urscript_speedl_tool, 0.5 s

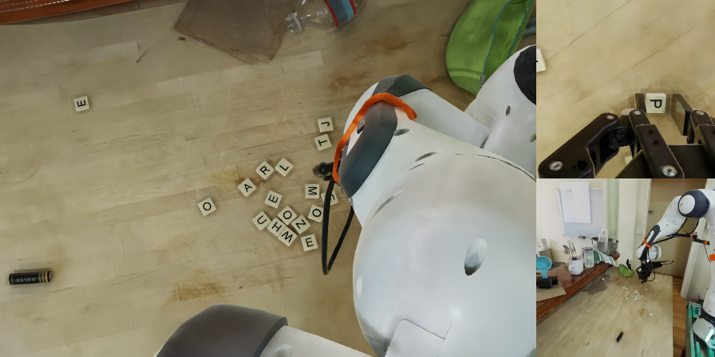R 238 876 240, 0 100 -1, -93 0 37, 31. Camera 893, 0 96 28, 100 0 0

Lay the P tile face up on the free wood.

speedl(in_tool([0.000, 0.001, 0.009, 0.00, 0.00, 0.00]), a=5)
rq_move(166)
